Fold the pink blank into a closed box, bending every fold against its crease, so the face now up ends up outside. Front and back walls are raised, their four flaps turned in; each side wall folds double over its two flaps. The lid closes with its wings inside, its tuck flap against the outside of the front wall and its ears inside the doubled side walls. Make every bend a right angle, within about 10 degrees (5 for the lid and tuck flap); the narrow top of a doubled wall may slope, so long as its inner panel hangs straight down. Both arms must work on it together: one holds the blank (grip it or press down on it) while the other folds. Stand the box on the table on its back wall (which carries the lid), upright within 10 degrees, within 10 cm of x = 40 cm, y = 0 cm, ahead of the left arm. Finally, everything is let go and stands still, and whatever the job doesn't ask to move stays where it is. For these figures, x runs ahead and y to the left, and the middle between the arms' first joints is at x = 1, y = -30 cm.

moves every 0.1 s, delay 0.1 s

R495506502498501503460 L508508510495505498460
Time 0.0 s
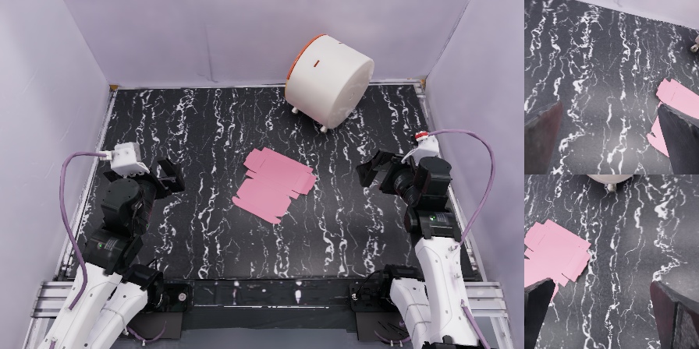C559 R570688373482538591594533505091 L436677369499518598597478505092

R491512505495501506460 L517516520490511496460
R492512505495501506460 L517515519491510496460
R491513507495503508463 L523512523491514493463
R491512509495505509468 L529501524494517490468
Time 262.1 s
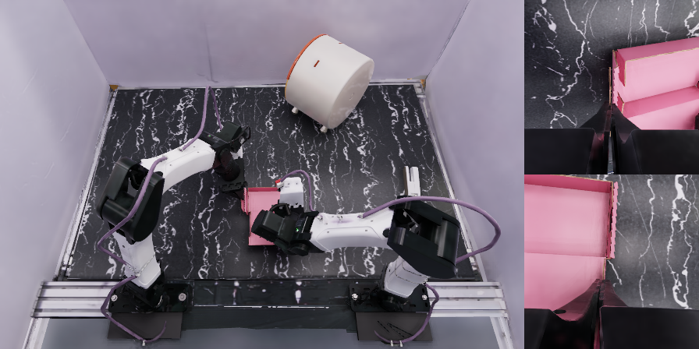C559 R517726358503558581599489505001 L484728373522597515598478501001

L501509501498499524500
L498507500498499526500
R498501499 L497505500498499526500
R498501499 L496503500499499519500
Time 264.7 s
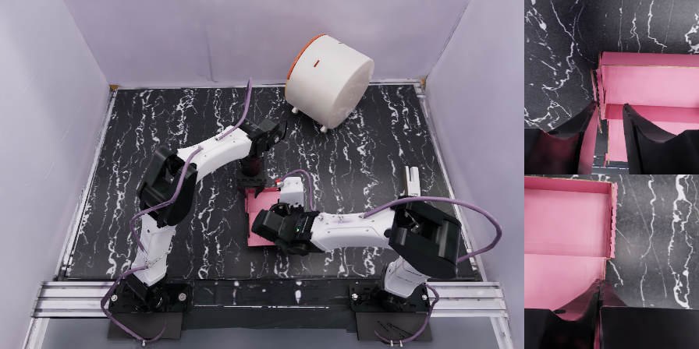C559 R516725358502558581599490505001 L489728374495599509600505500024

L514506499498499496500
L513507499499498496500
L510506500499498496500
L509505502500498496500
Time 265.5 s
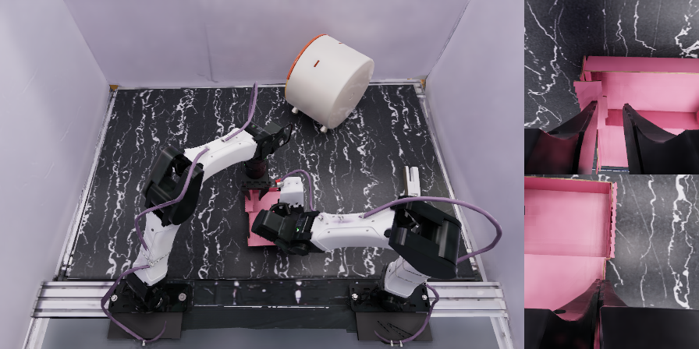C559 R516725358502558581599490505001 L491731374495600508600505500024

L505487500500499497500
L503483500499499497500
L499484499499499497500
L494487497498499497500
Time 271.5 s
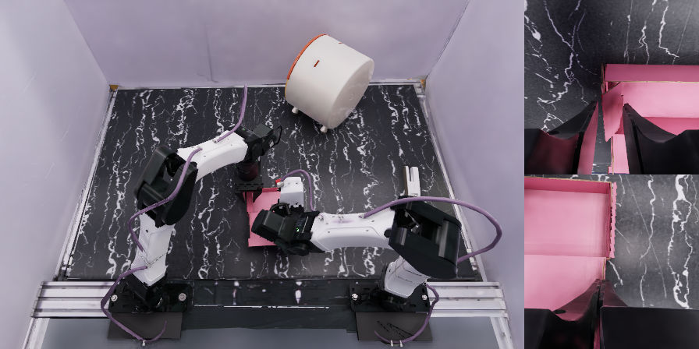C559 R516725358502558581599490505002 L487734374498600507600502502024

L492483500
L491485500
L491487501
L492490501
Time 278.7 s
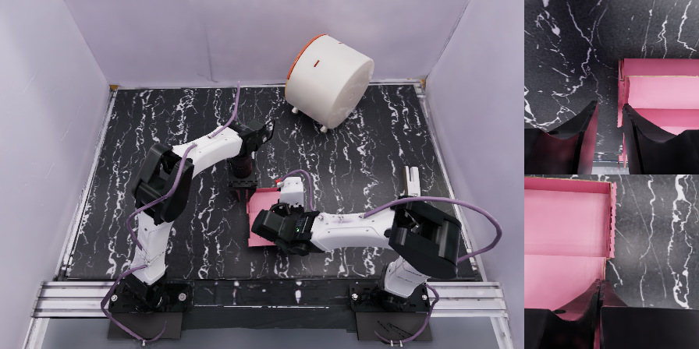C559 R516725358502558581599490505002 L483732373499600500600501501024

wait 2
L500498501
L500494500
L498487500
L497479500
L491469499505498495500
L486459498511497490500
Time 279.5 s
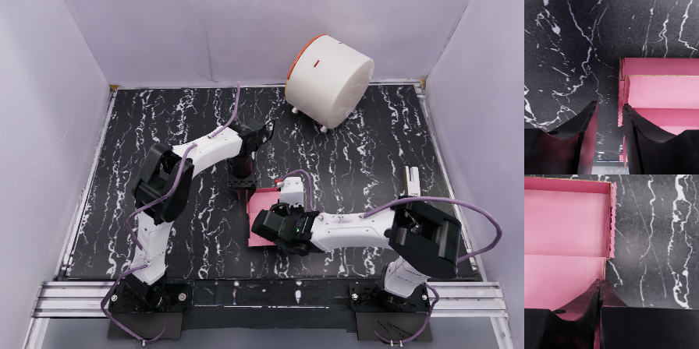C559 R516725358502558581599489505002 L483732373498600500600502501024

L483457497516496484500
L483456500520495480500
L488465507523495478500
L492476508522496478500
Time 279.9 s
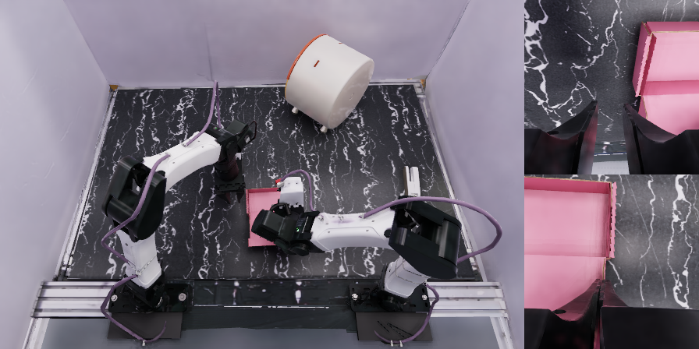C559 R516725358502558581599489505002 L476724368509599509599491505024

L495483508521497479500
L497483511520497481500
L500480513519498482500
L504480515516499486500
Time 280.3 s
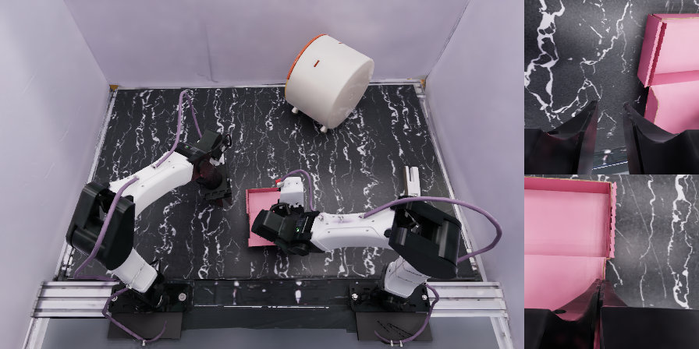C559 R516725358502558581599489505002 L472722366524594525596473508024

L504481514515500487500
L502483512515499488500
L498483509515499487500
L497481509515498487500
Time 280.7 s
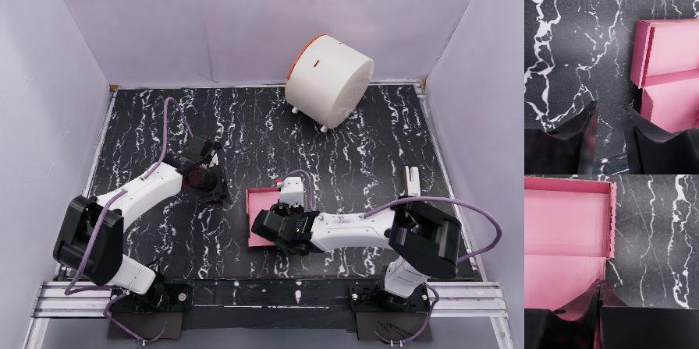C559 R516725358502558581599489505002 L471722366531590532593465507024

L501480512513499489500
L504482512511500492500
L505484512509501494500
L504486510507501496500
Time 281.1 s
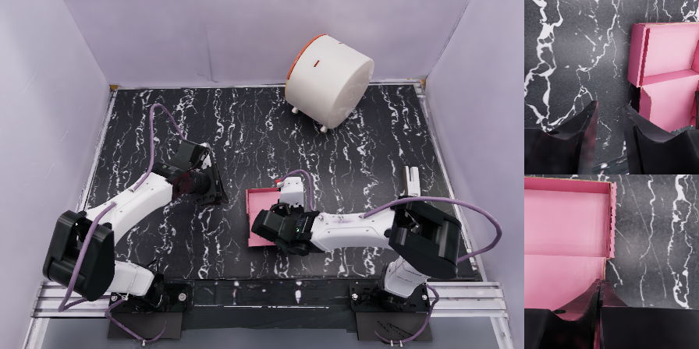C559 R516725358502558581599489505002 L470720367536585538591458506024

L503487509506501496500
L503487509506500496500
L502487508506500497500
L502489506505500498500
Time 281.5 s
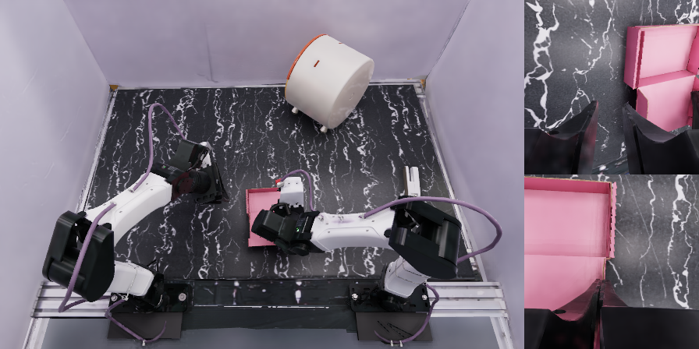C559 R516725358502558581599489505002 L471718368539583540590456505024

L501494504503500499500
L501498502
hold
hold
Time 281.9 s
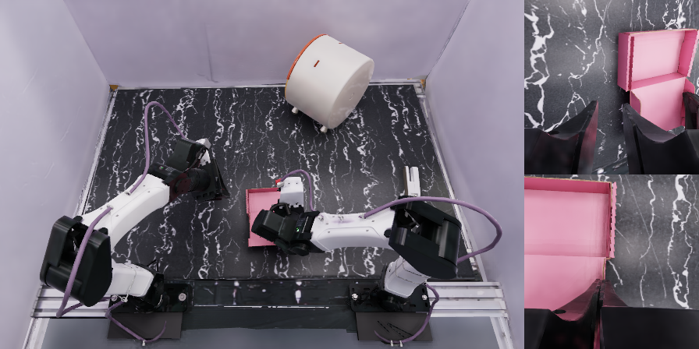C559 R516725358502558581599489505002 L471717369540581543589455503024

hold
R499500501497500497500
R498500501495499494500
R497499502492499492500
R494499502489498492500
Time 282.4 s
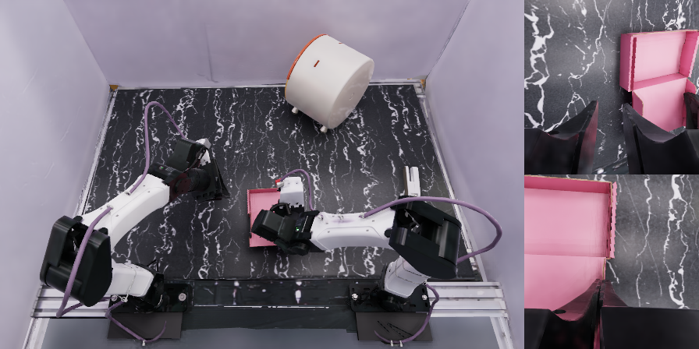C559 R517725358504559581599487505002 L471717369540581543589455503024

R496501503483498494500
R499503503479499496500
R500503503474500499500
R499503501472500501500
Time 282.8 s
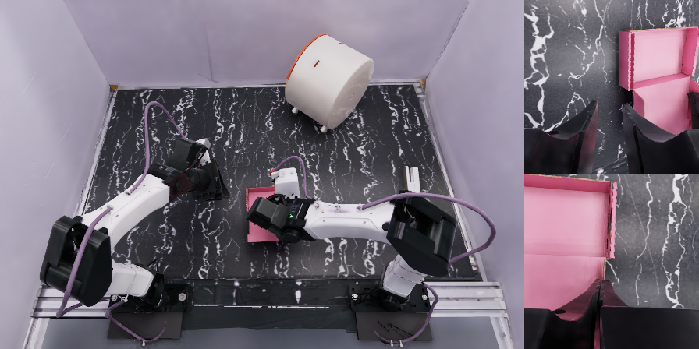C559 R516722360506567574598484506002 L471717369540581543589455503024

R498504499469499501500
R497504498467499501500
R497506497466498500500
R497507496465498499500
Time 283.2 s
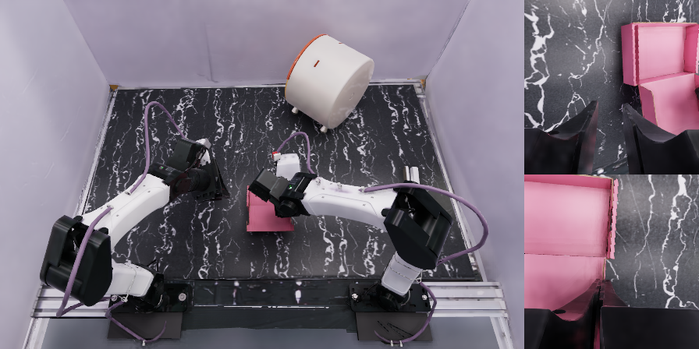C559 R516721364507585553599488506002 L471717369540581543589455503024

R498507494465497499500
R498506493465497499500
R499505493465497500500
R499504493465498500500
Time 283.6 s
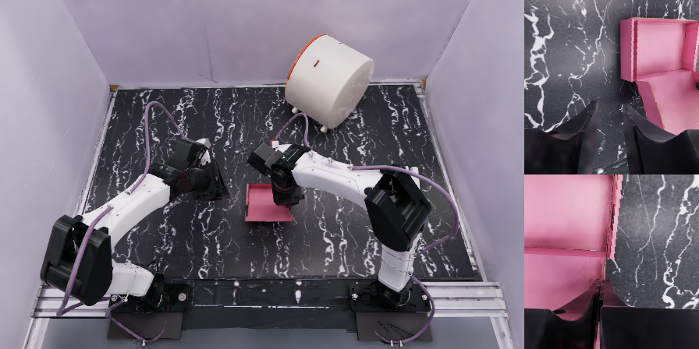C559 R515721366509596528599488509002 L471717369540581543589455503024

R499505493465498500500
R500504492465498500500
R500504491465499500500
R501504489465499500500
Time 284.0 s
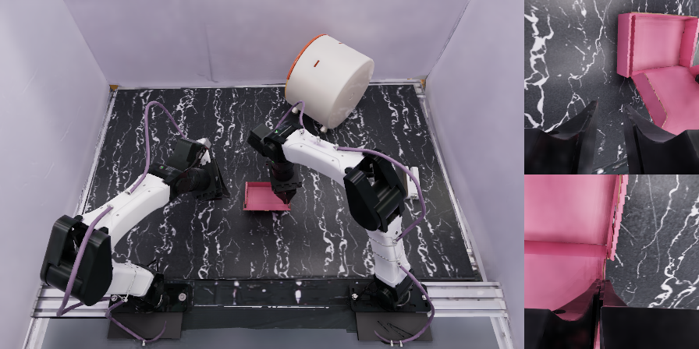C559 R514723369509600502599490512002 L471717369540581543589455503024

R502503489466500500500
R502502488468500500500
R503499487475500501500
R503498487482501501500
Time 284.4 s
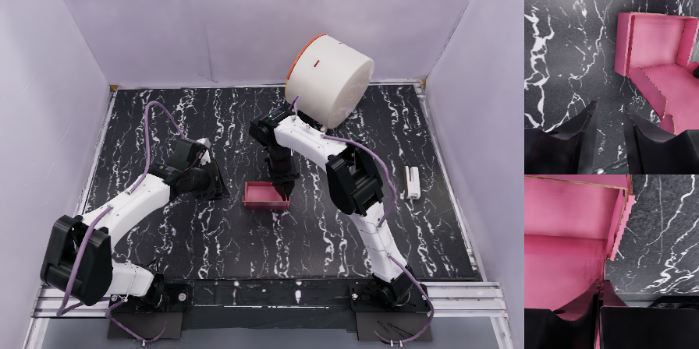C559 R514725370510597478599493515001 L471717369540581543589455503024

R503497487488501501500
R501496490491501501500
R499498493492502502500
R498498494493502502500
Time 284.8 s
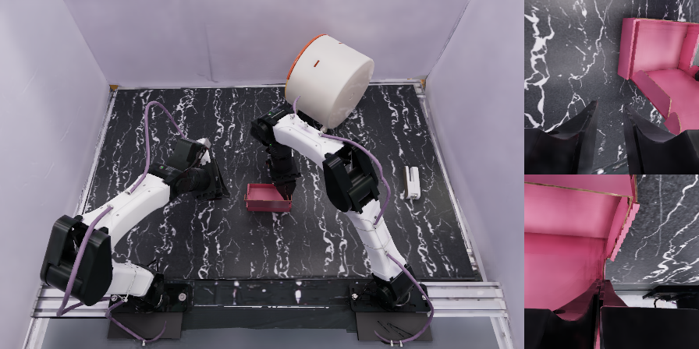C559 R515724368512596474598492516002 L471717369540581543589455503024

R498499495494502502500
R500501496496501501500
R500501498
hold
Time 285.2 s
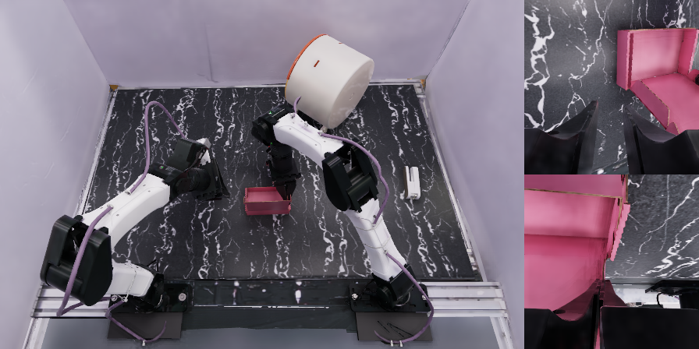C559 R515724367510595469599494515002 L471717369540581543589455503024

hold
hold
hold
hold
R500500503501500500540 L500500500500500500475
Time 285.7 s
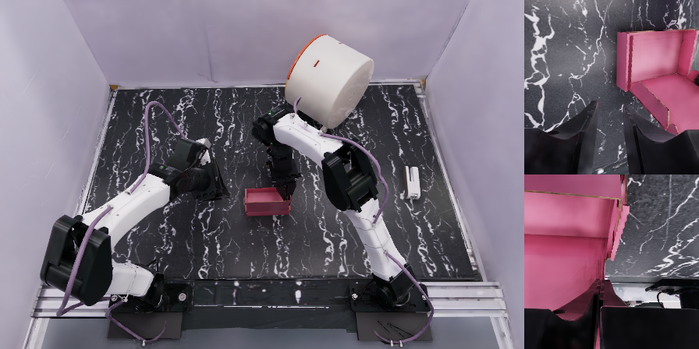C559 R515724367510594468599495515002 L471717369539581543589455503024

R499500505500500500540 L500500500500500500475
R506500516504496504540 L500500500500501500485
R514500525508493508540
R521500529511489512540 L501499497503499499500
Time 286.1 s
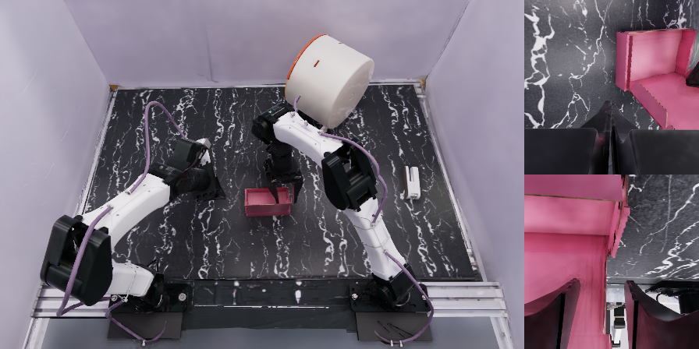C559 R515724369508595469599496516051 L471717369539581543589455503000

R524498531514487516533 L502499493505498499500
R523492526517484519512 L503498489507496498500
R519486524520483521506 L504498486509495498500
R516485520522482522500 L504497488511494497500
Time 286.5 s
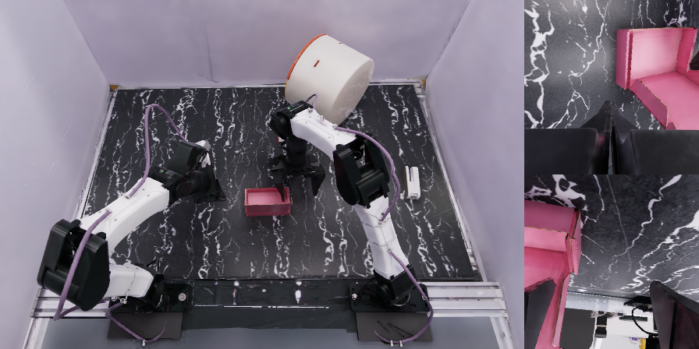C559 R525727375502596474597505524090 L471717367539580545589455503000

R513488518522482523500 L504497491511494497500
R510492515521482523500 L503498492511493497500
R506494515521482523500 L503498492511493497500
R501495514522482523500 L503499492511492497500
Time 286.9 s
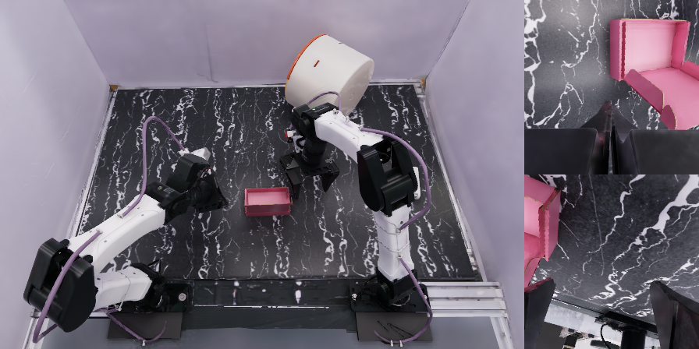C559 R533726376487598486590517539091 L473716362539576553589454502000

R497494512522482523500 L502498493511492497500
R493493510523482523500 L502498494511492497500
R491492510523482524500 L502498494511491497500
R490492509523482524500 L501499493511491497500
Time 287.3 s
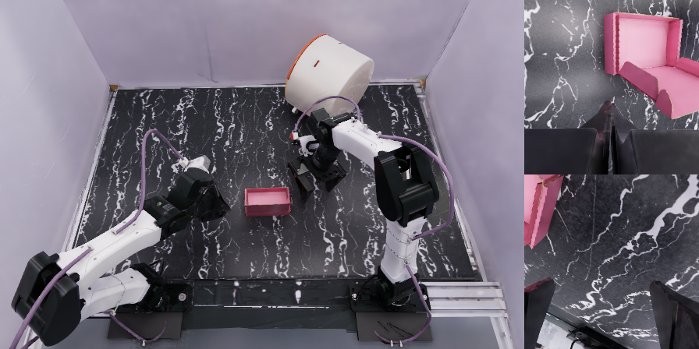C559 R536727375472596494580526554091 L475715359537571560588452501000

R489492509523483524500 L501499493511491497500
R489492509523483524500 L500499494512491496500
R488492509523483524500 L499499495512490496500
R486491509523482524500 L501499496512490496500
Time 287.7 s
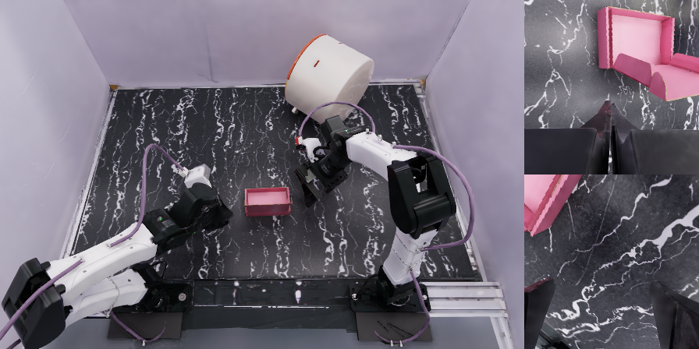C559 R536728374456590502567532568091 L476715355536564567587451500000

R484491509523482524500 L503498497511490496500
R481491509524482524500 L508498500511490496500
R479490508524482524500 L511499501511489496500
R478489508524482524500 L514501503510489496500
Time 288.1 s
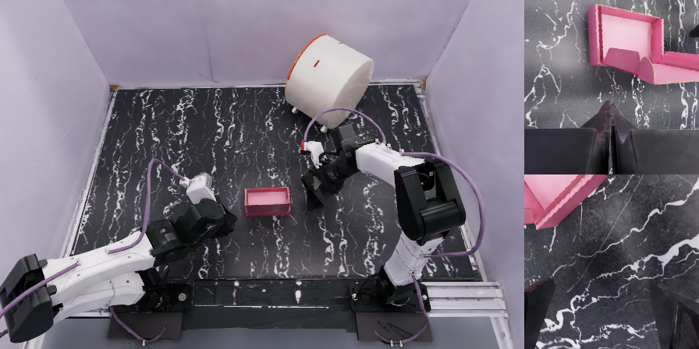C559 R535730373440580505551533580091 L480714352535557574586449499000

R478488508524482525500 L516503503510488497500
R478488508524482525500 L517501505510488496500
R479488506524482525500 L518497506510489495500
R478488506524482525500 L520492509510490493500
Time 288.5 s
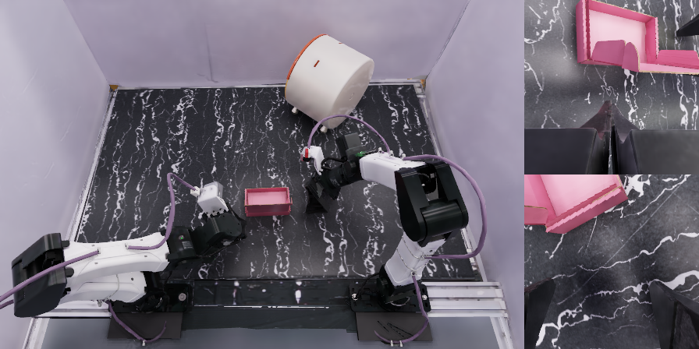C559 R531732373425566506531528591091 L486718350529553579587451500000

R479489504523482525500 L523487512510491492500
R480491503522483524500 L524486512509492492500
R482493501519484521500 L522487511507494493500
R485495499516486519500 L518488510506494494500
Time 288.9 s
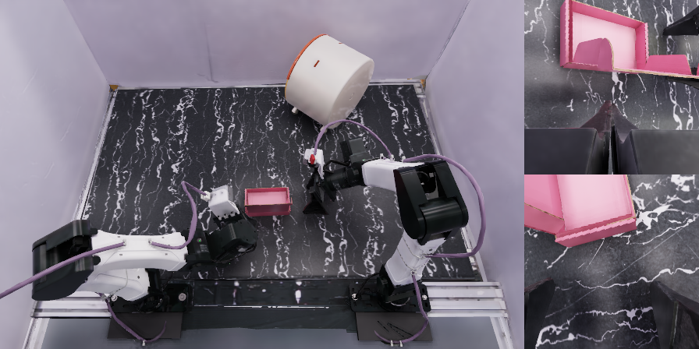C559 R527731374414550504515517597091 L493717351527548583586449502000

R488493499513490515500 L511489508505495495500
R490493499512491513500 L509491507504496496500
R491494497510492512500 L508493505504497497500
R490495497510492512500 L509494505504497497500
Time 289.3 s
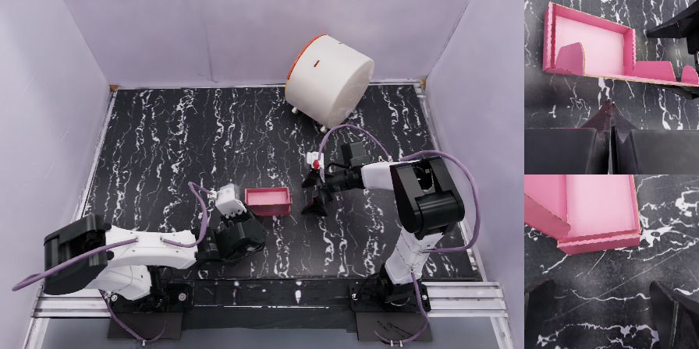C559 R525731375409542501506509599091 L497716353526546585585448502000

R491497496509492512500 L510495505504497497500
R492497495509492512500 L510494505504497497500
R493496496508493511500 L508493505504497497500
R495495496507494509500 L505493504503497497500
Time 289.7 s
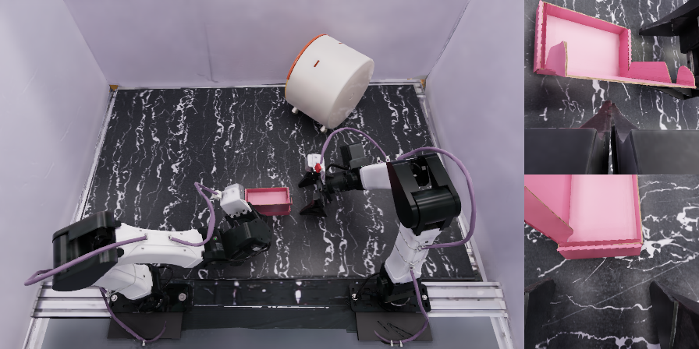C559 R524731374407537499501506600091 L499717353526546585585448502000

R495494496505496507500 L502493503503497497500
R496494496504496506500 L500494503503497497500
R496495496503497505500 L499495503503498498500
R496495496503497505500 L499496502503498498500
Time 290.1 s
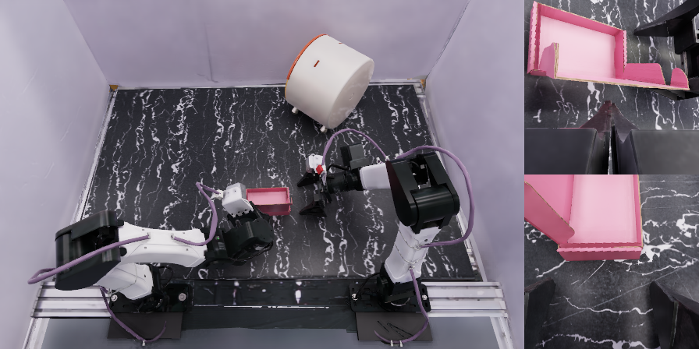C559 R523731374406534498498502600091 L500716354526545586585447502000

R497496496502498504500 L499496502502498498500
R498497497502499503500 L499498501
R499498499
R499498500
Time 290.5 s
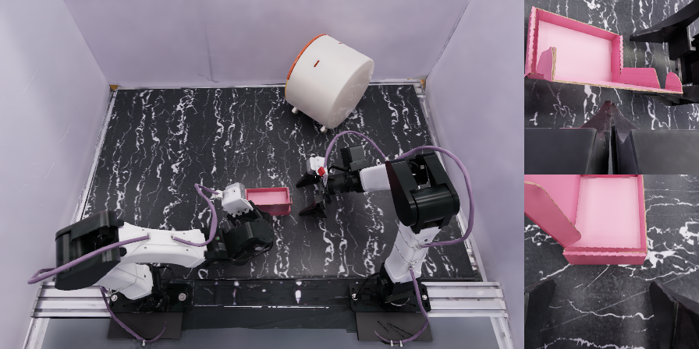C559 R523731373405531497497501600091 L500715355525542587584445503000

R500498501
L499502499
L499502499
L499502499
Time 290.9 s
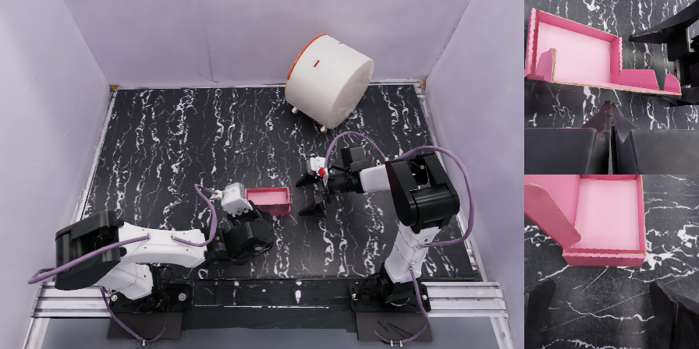C559 R523730374405530497496499600091 L501715355525542587583445503000

L499502499
L499502499
L499502499
R493501500 L498502501
R487503500 L497503502
R485503501 L497503503500500501500
R483504503 L497503504
R485506504 L497503504501499501500
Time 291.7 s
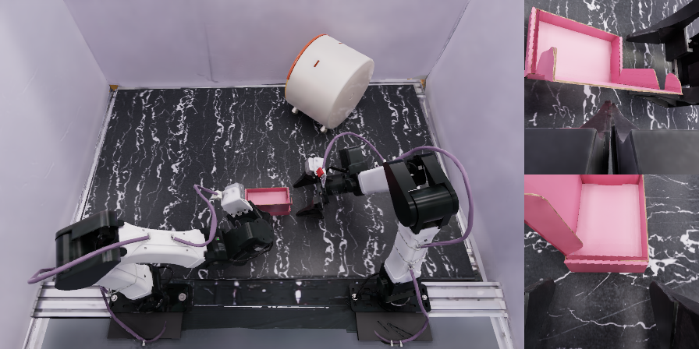C559 R520730373404529496496500600091 L501715355525542587583445503000

R487508504 L496503504
R489510503500502497500 L496504505
R490512503499502497500 L495504506
R490512503499502497500 L495504506
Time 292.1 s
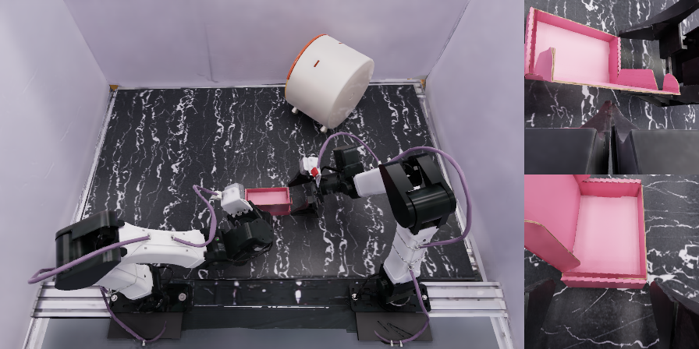C559 R516729373404528496496499600091 L501714355525541587582443503000

R491512503499502497500 L494505506
R493511502499502497500 L495505504
R496510502 L496505504
R498511502 L496505503
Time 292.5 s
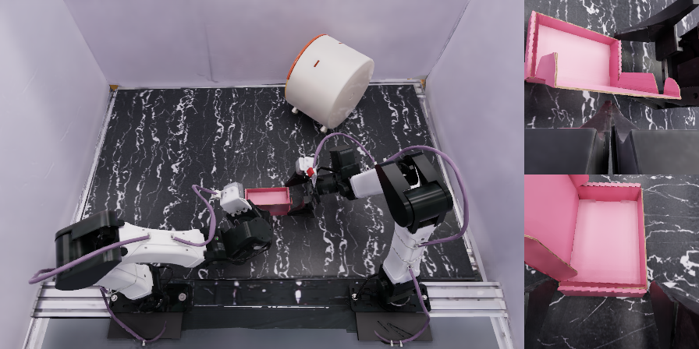C559 R514730373404528496496500600091 L500714356525541588582443503000

R498511502 L496505503
R498511502 L497505502
R498511502 L498504501
R499509501 L500502500
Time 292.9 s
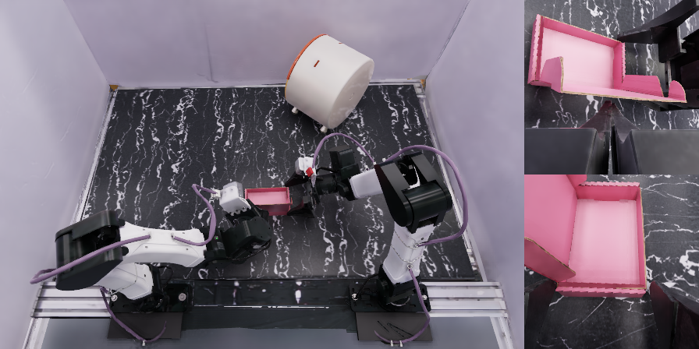C559 R514731374404529497497500600091 L499715356524541588584445503000

R499505502
R499501502
hold
hold
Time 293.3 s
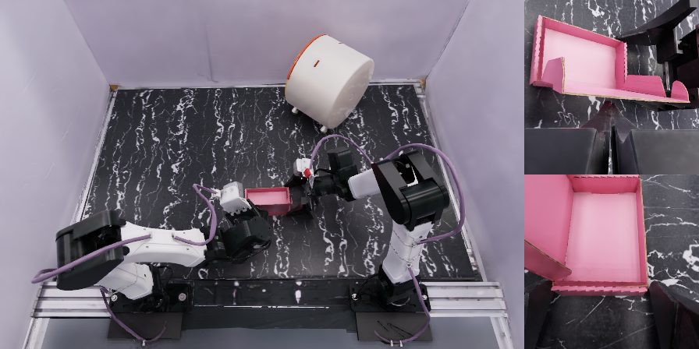C559 R514733374405531498498500600091 L499716356523541588584446503000

hold
hold
R500499500500499501495 L501500501500500499506
R500499500500499501495 L500499503
R500499500500499501492 L500499507499500499500
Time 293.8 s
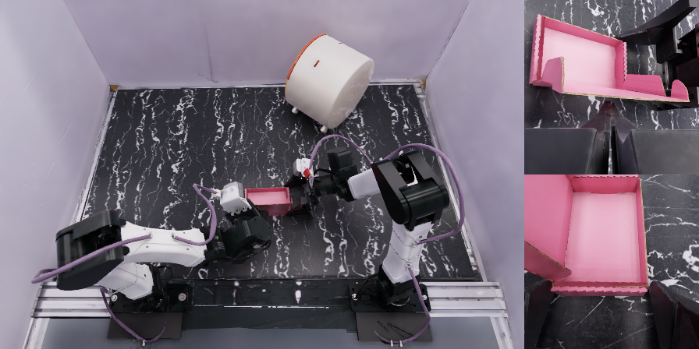C559 R514733374405531498498501600086 L499716357524541588584445503000

R500498500501499501492 L500498511498501500500
R500498500501499501493 L500498515495504500500
R500498500 L502497517493506500500
R500498500 L505496518492508499500
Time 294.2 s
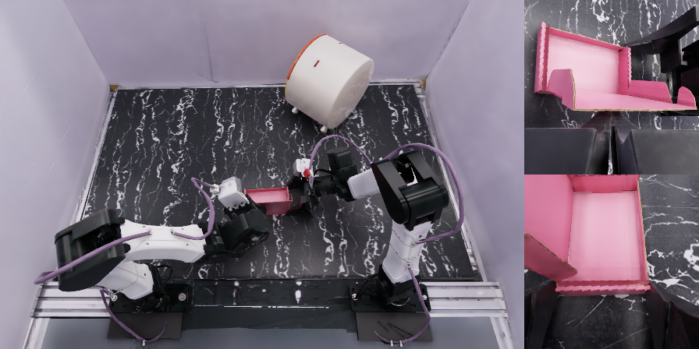C559 R514733374405531498498501600081 L497717360523544587584446506000

R500498500 L509494517491510498500
R499498500 L511494515491511497500
R499498500 L511496513491511498500
L510499510491511499500
